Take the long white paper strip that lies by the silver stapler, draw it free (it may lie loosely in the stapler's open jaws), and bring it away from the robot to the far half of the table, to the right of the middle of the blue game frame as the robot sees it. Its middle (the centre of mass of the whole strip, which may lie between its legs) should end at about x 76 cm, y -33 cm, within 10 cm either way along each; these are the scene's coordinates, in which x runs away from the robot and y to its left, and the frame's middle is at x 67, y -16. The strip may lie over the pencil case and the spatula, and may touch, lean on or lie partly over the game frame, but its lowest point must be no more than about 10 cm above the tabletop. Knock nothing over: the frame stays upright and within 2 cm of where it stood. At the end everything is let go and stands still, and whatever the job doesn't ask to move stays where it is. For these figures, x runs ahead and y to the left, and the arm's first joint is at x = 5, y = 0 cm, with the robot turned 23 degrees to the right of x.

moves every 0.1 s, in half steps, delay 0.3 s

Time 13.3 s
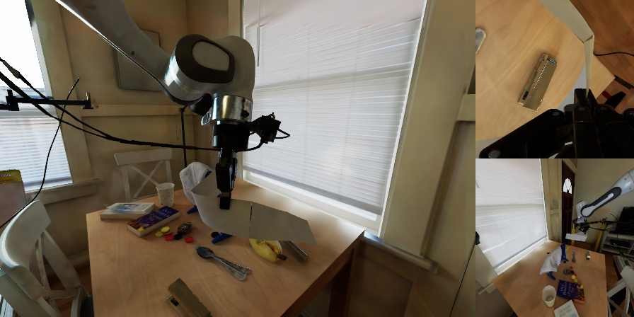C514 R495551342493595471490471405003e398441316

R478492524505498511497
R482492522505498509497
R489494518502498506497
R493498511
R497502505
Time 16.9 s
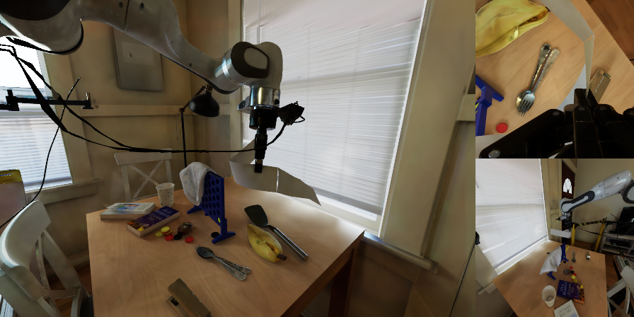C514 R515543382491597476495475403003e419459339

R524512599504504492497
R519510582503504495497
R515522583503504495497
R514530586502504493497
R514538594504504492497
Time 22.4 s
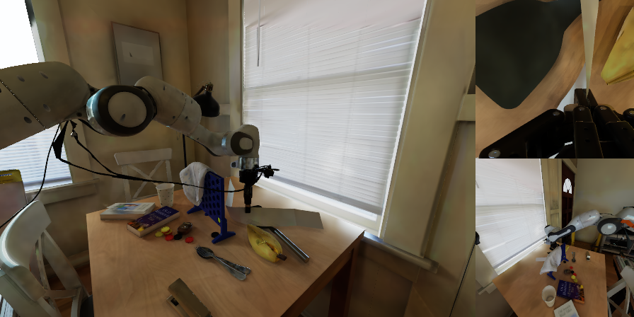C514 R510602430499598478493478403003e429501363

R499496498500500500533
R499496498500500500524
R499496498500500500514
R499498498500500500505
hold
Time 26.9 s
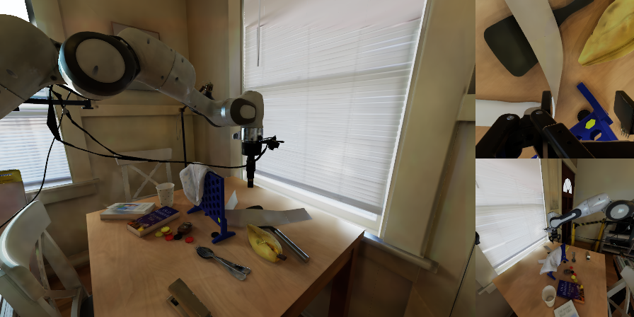C514 R512573429499600491494491401061e427480355

done
